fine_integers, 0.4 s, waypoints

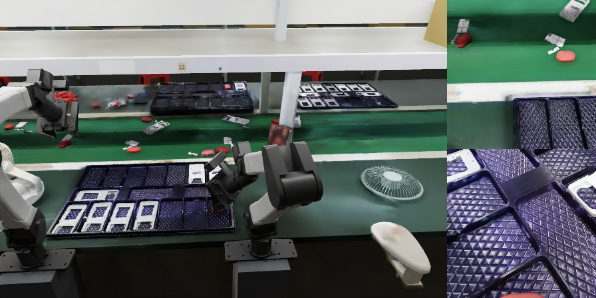R 179 -206 21, 37 62 -70, 86 -51 -1, 52. L 338 302 217, 74 -3 -67, -3 -100 1, 73. Camera -635 -169 677, 88 -5 -48, -6 -100 0
17877,-20595,2073,-22489,-12697,-9465,5178,33756,30228,21685,28550,-354,12636,7304

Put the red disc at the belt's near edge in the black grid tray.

18169,-20246,2526,-22287,-12733,-9696,1095,33755,30227,21681,28550,-354,12633,7305
